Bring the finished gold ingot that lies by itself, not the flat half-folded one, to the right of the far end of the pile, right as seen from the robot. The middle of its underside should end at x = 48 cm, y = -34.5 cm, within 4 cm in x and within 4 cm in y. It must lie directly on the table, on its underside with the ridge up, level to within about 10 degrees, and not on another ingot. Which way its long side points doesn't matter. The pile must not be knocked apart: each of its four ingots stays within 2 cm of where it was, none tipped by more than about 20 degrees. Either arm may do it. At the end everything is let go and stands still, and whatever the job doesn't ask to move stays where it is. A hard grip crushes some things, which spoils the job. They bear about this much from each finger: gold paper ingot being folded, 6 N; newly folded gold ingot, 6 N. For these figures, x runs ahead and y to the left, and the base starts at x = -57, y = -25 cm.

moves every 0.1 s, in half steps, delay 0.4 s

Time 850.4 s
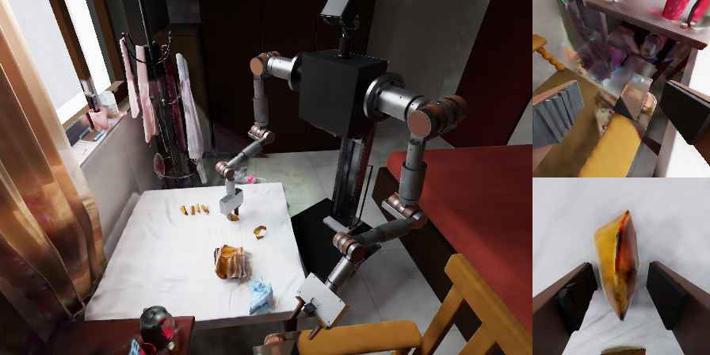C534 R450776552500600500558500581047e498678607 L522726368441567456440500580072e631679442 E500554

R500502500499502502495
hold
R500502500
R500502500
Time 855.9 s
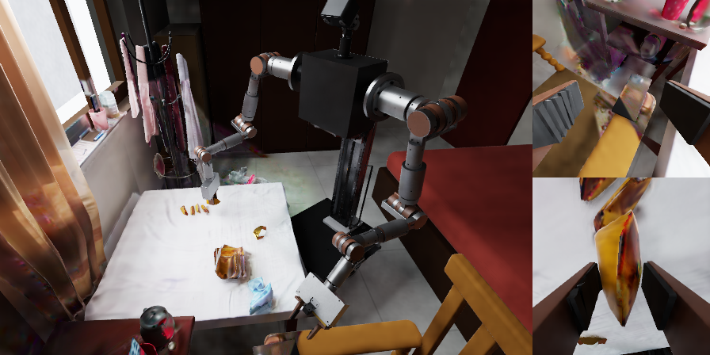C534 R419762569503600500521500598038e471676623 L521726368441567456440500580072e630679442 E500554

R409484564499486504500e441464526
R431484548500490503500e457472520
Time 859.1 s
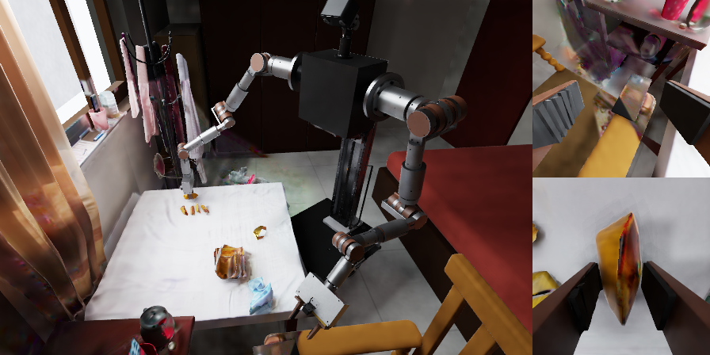C534 R382774595499600500492500600037e443663626 L521726368441567456440500580072e630679442 E500554

R498506499
R500506500
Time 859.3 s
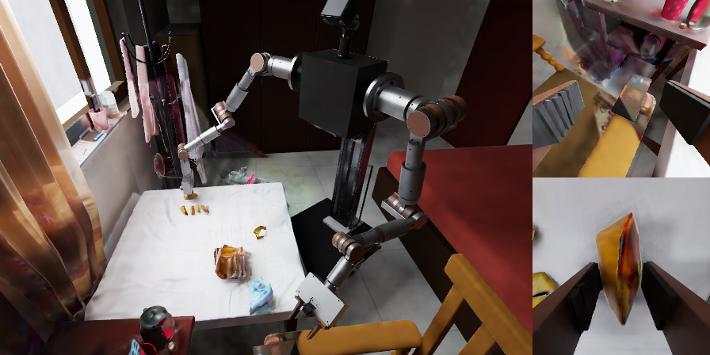C534 R382774595499600500492500600037e443663626 L521726368441567456440500580072e630679442 E500554

R501504498
hold
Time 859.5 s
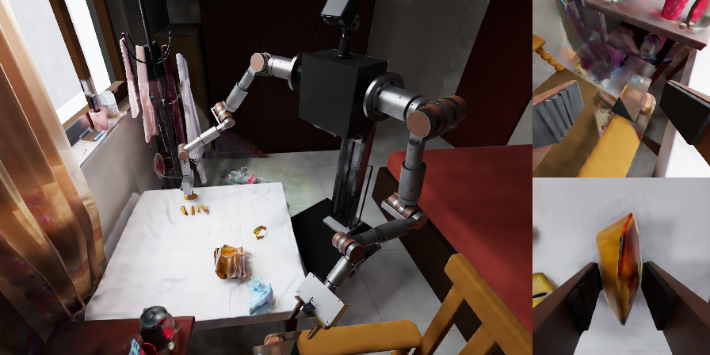C534 R382775595499600500492500600037e443663625 L521726368441567456440500580072e630679442 E500554

hold
hold
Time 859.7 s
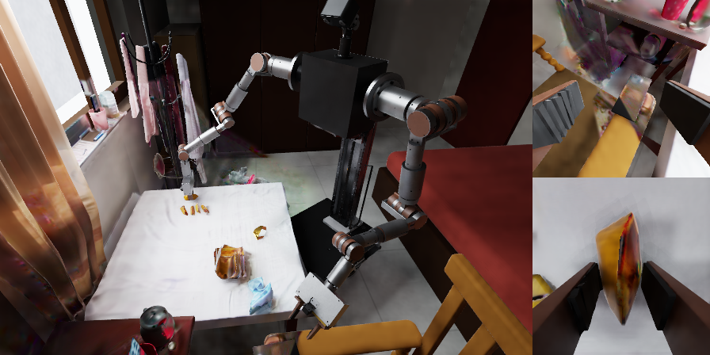C534 R382776596499600500492500600037e443663625 L521726368441567456440500580072e630679442 E500554

hold
hold
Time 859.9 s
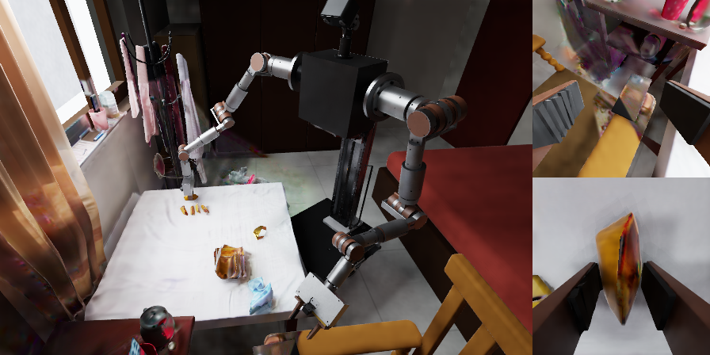C534 R382776595499600500492500600037e443663624 L521726368441567456440500580072e630679442 E500554

R498500499501500498518
R497500500501500498518
R498498499500500500505
hold
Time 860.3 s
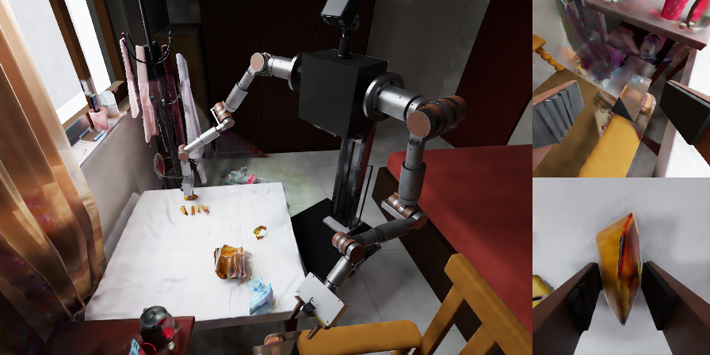C534 R382776595499600500492500600037e443663624 L521726368441567456440500580072e630679442 E500554

hold
hold
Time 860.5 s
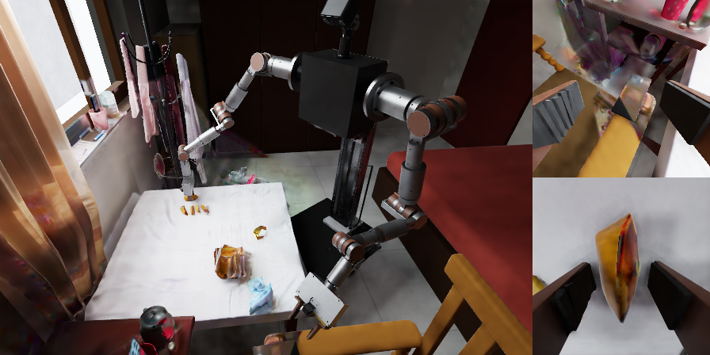C534 R382776595500600500492500600052e442663623 L521726368441567456440500580072e630679442 E500554

R500488500
R500476500
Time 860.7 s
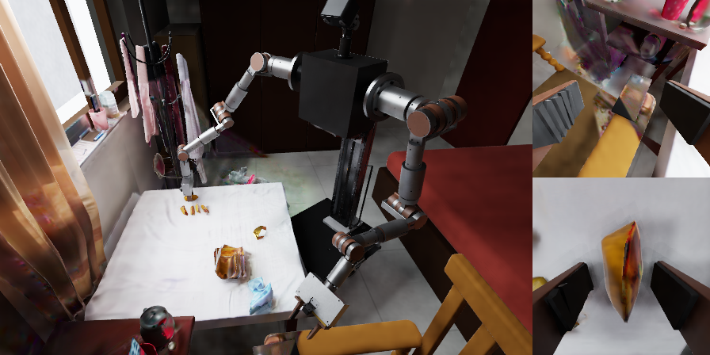C534 R382776595499600500492500600055e442662623 L521726368441567456440500580072e630679442 E500554

R499472502
R500472503
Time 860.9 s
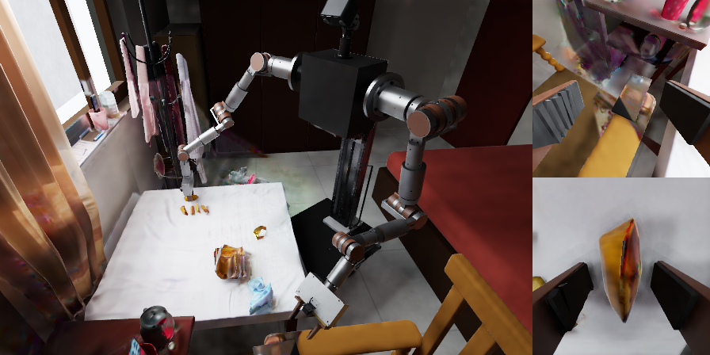C534 R382776595500600500492500600055e442663623 L521726368441567456440500580072e630679442 E500554

R500472503
R500472503
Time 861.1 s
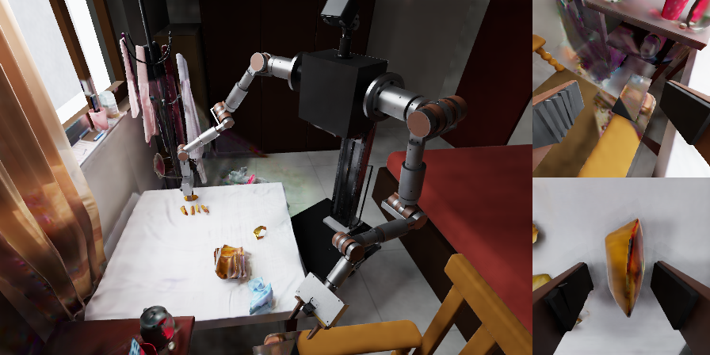C534 R382774594500600499492501600055e443663624 L521726368441567456440500580072e630679442 E500554

R499472502
R499472502
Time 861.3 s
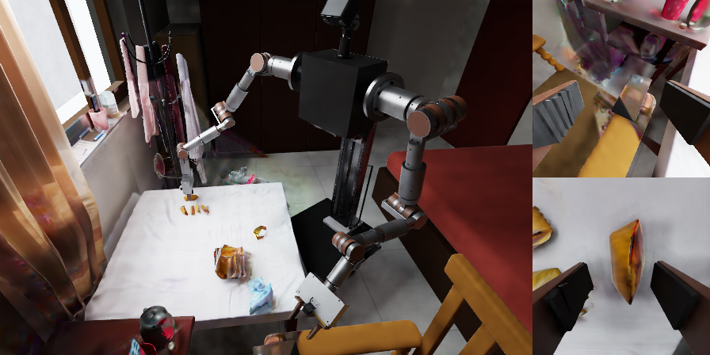C534 R382771593500600499492501600055e443663627 L521726368441567456440500580072e630679442 E500554

R499474502
R500474503
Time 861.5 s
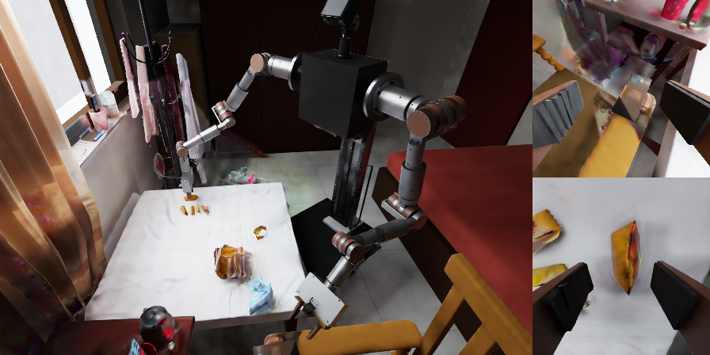C534 R383768594500600499492501600055e444664629 L521726368441567456440500580072e630679442 E500554

R500472503
R499472502
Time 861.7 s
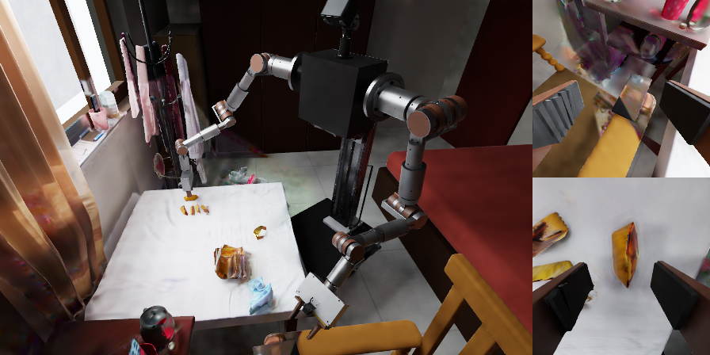C534 R383765594500600499491501600055e444664631 L521726368441567456440500580072e630679442 E500554

R499478502
R500490500
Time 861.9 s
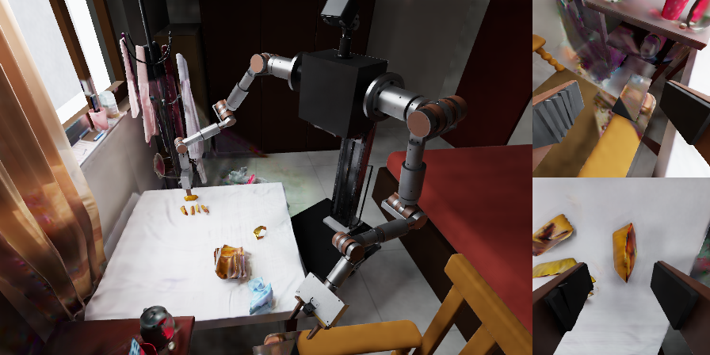C534 R383763594500600499491501600055e444664633 L521726368441567456440500580072e630679442 E500554

hold
hold
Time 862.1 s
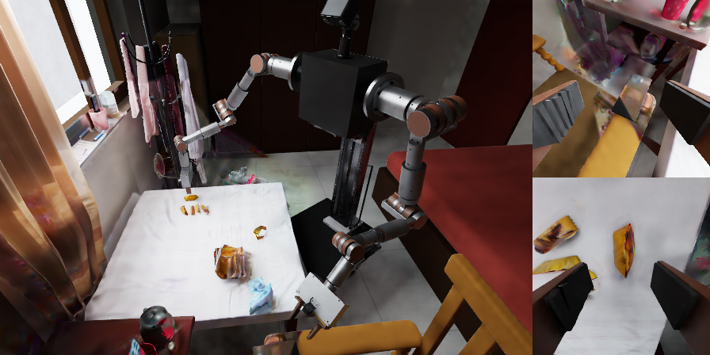C534 R383760594500600500491500600055e444664635 L521726368441567456440500580072e630679442 E500554

hold
hold
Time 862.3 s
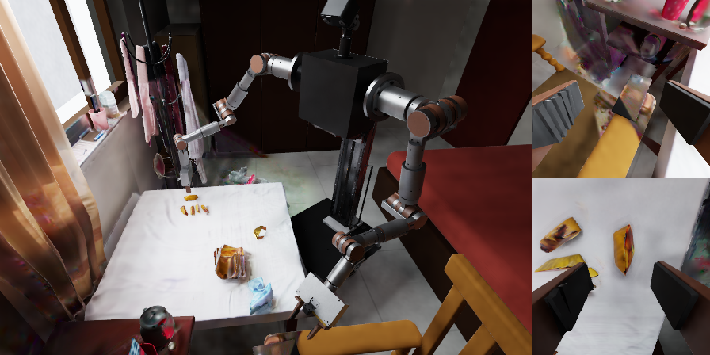C534 R383758594500600499491500600055e444664636 L521726368441567456440500580072e630679442 E500554

hold
hold
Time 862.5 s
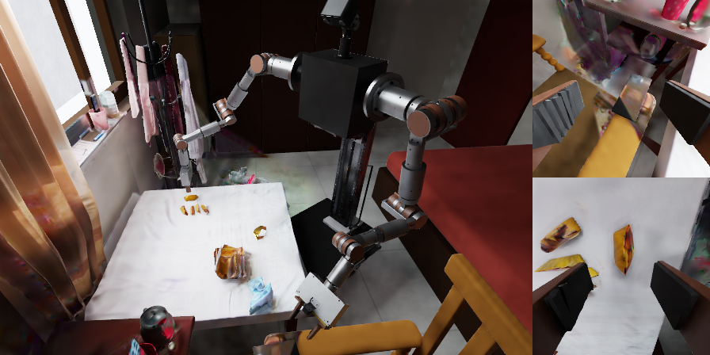C534 R383758594500600500491500600055e444664636 L521726368441567456440500580072e630679442 E500554

hold
hold
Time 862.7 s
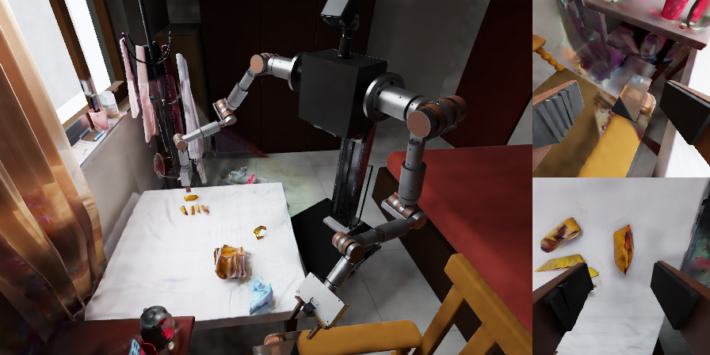C534 R383758594500600500491500600055e444664636 L521726368441567456440500580072e630679442 E500554

hold
hold
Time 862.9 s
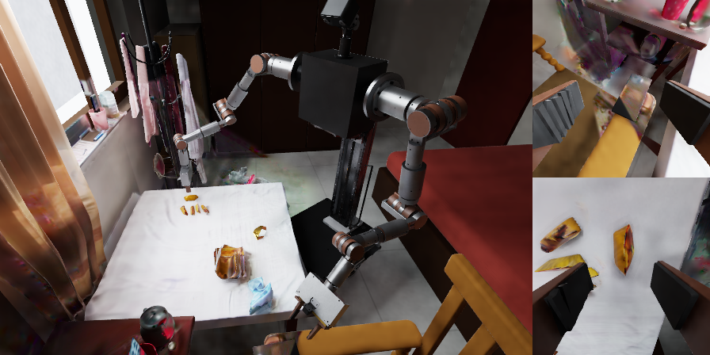C534 R383758594500600500491500600055e444664636 L521726368441567456440500580072e630679442 E500554

hold
hold
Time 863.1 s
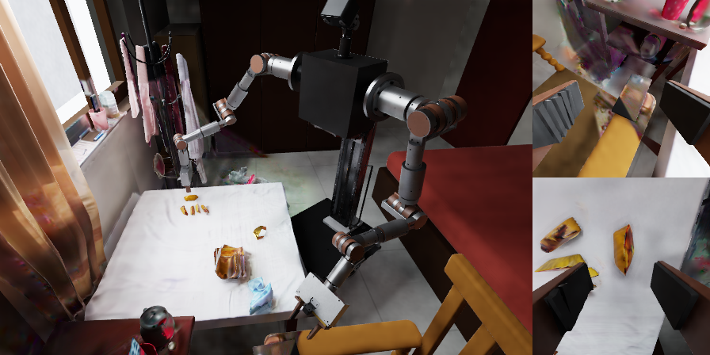C534 R383758594500600500491500600055e444664636 L521726368441567456440500580072e630679442 E500554

hold
hold
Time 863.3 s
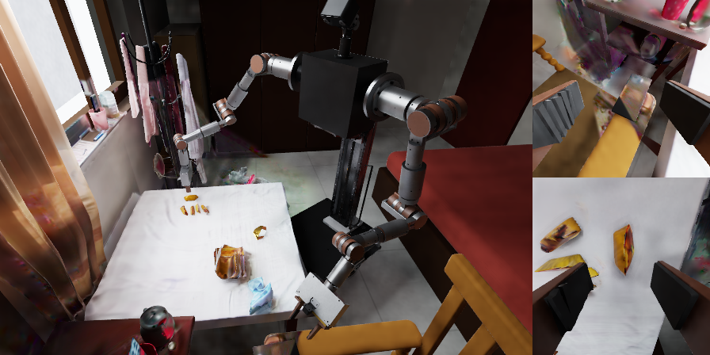C534 R383758594500600500491500600055e444664636 L521726368441567456440500580072e630679442 E500554

done
